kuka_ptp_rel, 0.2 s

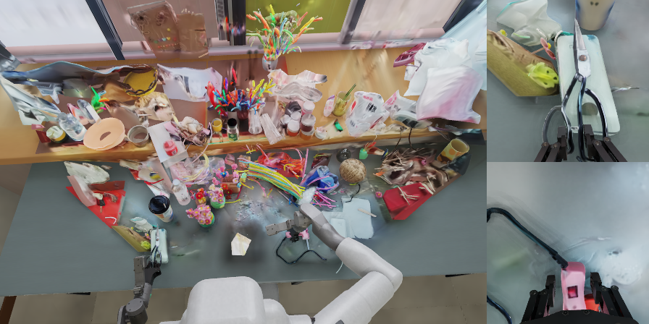R joints 47 55 -78 -90 -9 24 62, 363 -262 19, -1 8 -100, 99 15 0, 41. L joints 56 16 -18 -123 -26 24 -1, 261 355 56, 74 5 -67, 8 -100 2, 20. Camera 73 -28 1323, 46 -2 -89, -5 -100 0

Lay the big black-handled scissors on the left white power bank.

R: PTP_REL {A1 0.03, A2 0.03, A3 -0.01, A4 -0.02, A5 0.01, A6 0.04, A7 0.10}
R: GRIP(0.0)
L: PTP_REL {A1 0.01, A2 0.02, A3 -0.27, A4 -0.01, A5 -0.50, A6 0.21, A7 -0.29}
L: GRIP(33.8)
